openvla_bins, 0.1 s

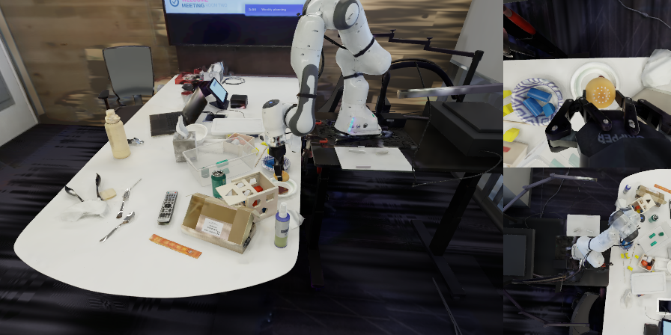R 134 35 1325, 18 84 52, -18 55 -82, 67. Camera 838, 0 -84 -55

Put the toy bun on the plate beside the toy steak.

128 133 131 128 128 127 78
